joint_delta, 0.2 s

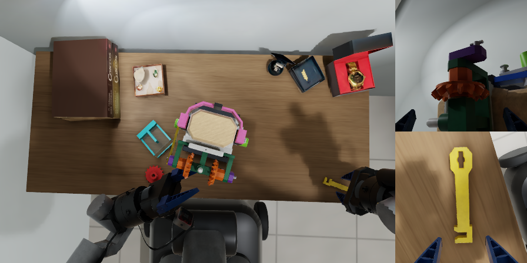R joints 17 -66 3 -121 -56 78 45, 191 -380 57, 0 0 -100, -94 35 0, 39. L joints 15 30 -31 -96 159 64 -9, 223 29 240, 39 -83 40, 54 -15 -83, 74. Camera 292 5 858, 6 4 -100, 1 -100 -4

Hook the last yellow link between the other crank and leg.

R496501503503499502498501 L500500500500500500500501
